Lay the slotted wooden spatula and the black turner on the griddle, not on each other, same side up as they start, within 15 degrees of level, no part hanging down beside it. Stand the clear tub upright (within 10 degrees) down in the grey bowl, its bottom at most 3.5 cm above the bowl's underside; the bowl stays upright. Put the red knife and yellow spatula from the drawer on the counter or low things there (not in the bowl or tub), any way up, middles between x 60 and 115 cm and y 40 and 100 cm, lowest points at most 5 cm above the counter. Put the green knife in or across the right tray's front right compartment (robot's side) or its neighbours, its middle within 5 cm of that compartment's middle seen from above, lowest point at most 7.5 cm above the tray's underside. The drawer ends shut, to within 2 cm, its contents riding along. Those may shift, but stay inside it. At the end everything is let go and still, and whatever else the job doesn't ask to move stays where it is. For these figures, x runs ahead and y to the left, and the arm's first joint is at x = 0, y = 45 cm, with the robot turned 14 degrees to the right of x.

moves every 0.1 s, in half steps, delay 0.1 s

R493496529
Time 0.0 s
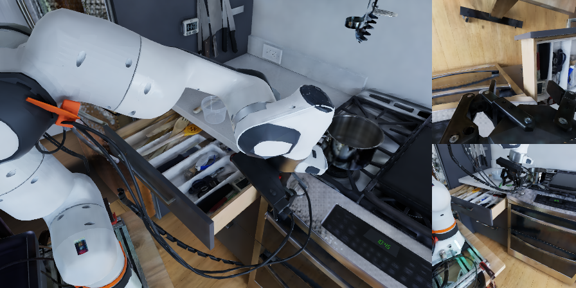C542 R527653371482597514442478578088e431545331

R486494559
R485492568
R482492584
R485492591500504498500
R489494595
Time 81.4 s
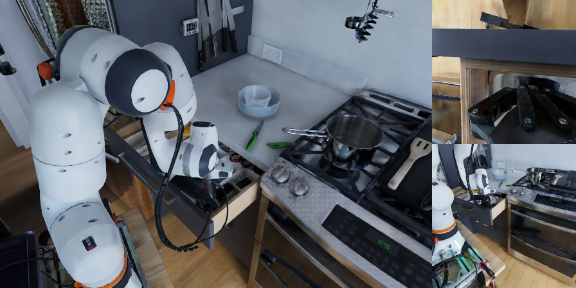C542 R489715399501597475429518568000e456554360

R479500519512500512500
R474500522512498512500
R476500520511498510500
R477500518509498508500
R479500515507498505500
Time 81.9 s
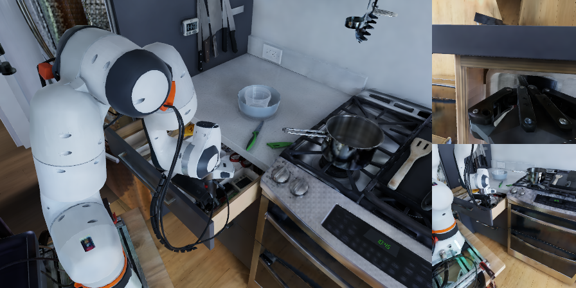C542 R488715400496598478428513569000e456554360

R479500515507498505500
R480500513507498505500
R480500513507498505500
R480500513508498503500
R480500513508498503500
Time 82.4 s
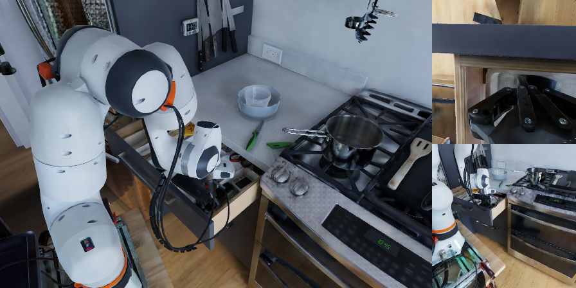C542 R488715401496598479428512569000e456554360

R480500513508498503500
R480500513508498503500
R480500513506498503500
R480500513506498503500
R477500517507498505500
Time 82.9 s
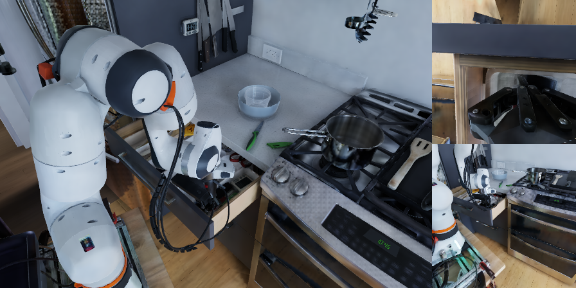C542 R488715401496598479428512569000e456554360

R472500520507498505500
R470500523507498505500
R467500527509498506500
R468500525509498506500
R470500523507498505500
R470500521507498505500
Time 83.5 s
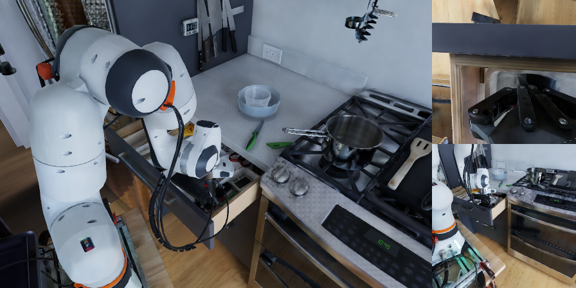C542 R488715402495598480428511569000e456554360

R470500521507498505500
R470500521507498505500
R470502521507498505500
R470500521507498505500
R470502521507498505500
R470502521507498505500
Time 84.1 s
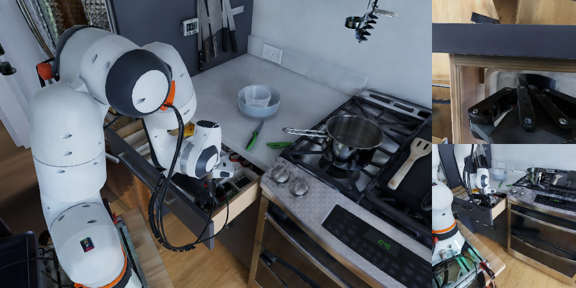C542 R487715402495598480428510569000e456554360

R470500521511496508500
R470500523513496510500
R470500523516498513500
R468500521518498515500
R469502519518498515500
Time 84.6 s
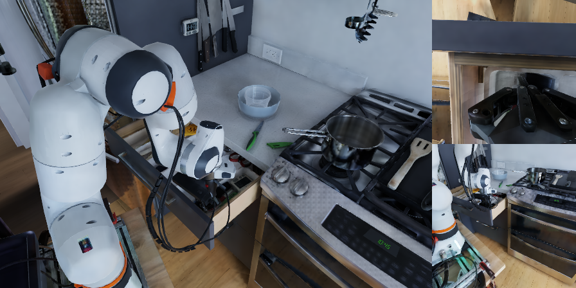C542 R487715402492598482428507569000e456554359

R471502518518496515500
R472502512513496510500
R474504508509498508500
R477504506507498505500
R477504504506498503500
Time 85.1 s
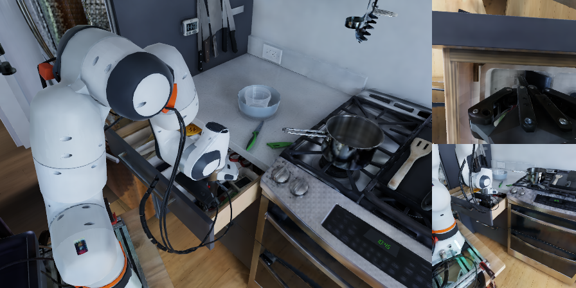C542 R486714404486598488428498569000e457554358

R477504504506498503500
R477504504506498503500
R477504504506498503500
R477504504506498503500
R484502499
R493500495504498501500
R497492493502498498500
R502482490501498496500
R504470490499498492500
R508460491498500489500
R518460499501500482528
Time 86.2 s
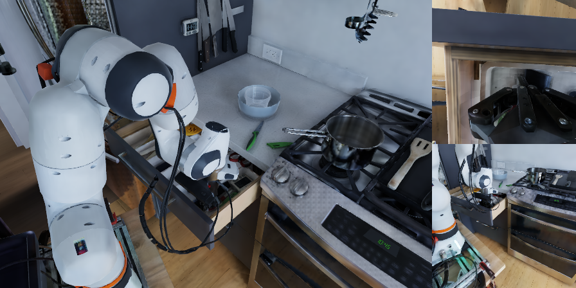C542 R487713405487599489427498569000e456554358

R524464504503502480528
R518472501503502482526
R518482501505502485517
R516488501506502487508
R513490504506500487500
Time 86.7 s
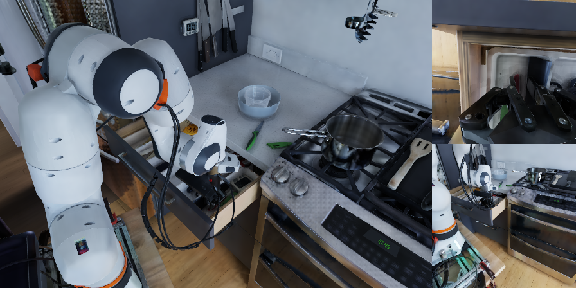C542 R492709407496599490428504569028e453552357

R510492504506500489500
R510494504506502489500
R510494502506502489500
R510496502506502491500
R504498499503502492500
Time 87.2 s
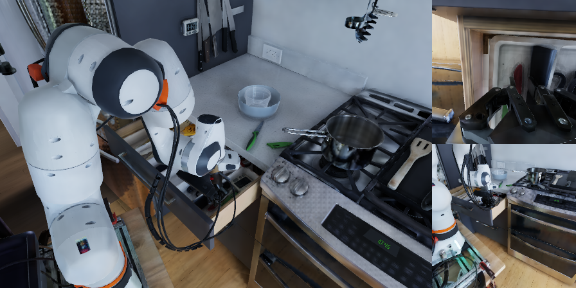C542 R496708410503600494428506569028e453552357

hold
R495500495
R495500495
R495500495
R495500495
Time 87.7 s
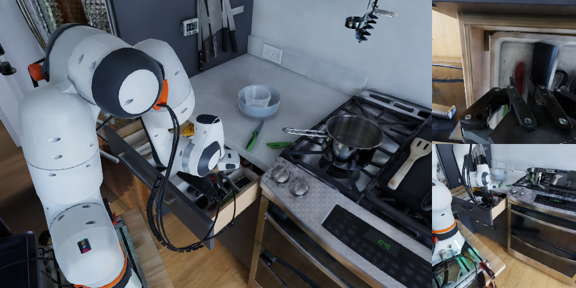C542 R497708410505600494429507570028e453552357

R495498495
R496496497
R498496498
R500494498
R502494498
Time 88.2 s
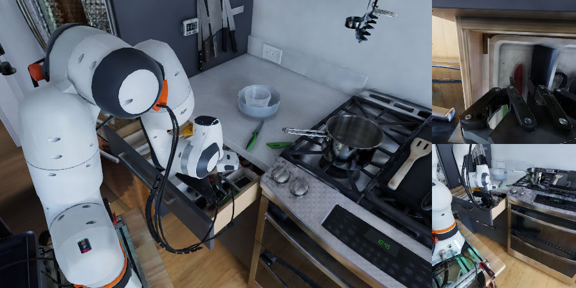C542 R496709409505600495429507570028e453552357

R502494498
R500496498
hold
hold
hold
hold
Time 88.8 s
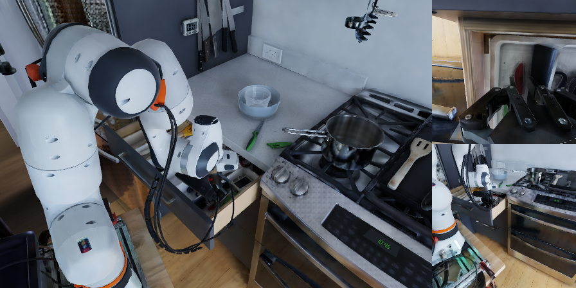C542 R496708409505600495429507570028e452552356

hold
R498508498
R497514495
R493520495
R493526495
R494530497
R496532499
R500528502
